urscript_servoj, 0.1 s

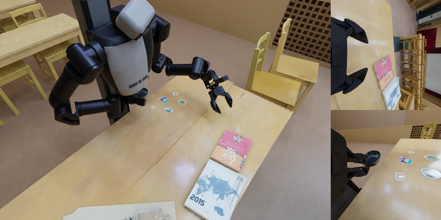R joints 25 -31 56 -120 -69 44 -24, -91 130 22, -22 73 -65, 20 -62 -76, 7. L joints 8 7 20 -116 -13 48 -44, 475 334 84, 77 -23 -60, -27 -96 4, 92. Camera 720 -579 1017, -43 53 -73, 78 63 0
servoj([0.4300, -0.5333, 0.9740, -2.0976, -1.2026, 0.7612, -0.4142]) # right
rq_move(237) # right
servoj([0.1337, 0.1178, 0.3523, -2.0226, -0.2239, 0.8360, -0.7626]) # left
rq_move(0) # left

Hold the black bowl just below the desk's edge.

servoj([0.4473, -0.5054, 0.9998, -2.0673, -1.1640, 0.7435, -0.4369]) # right
rq_move(255) # right
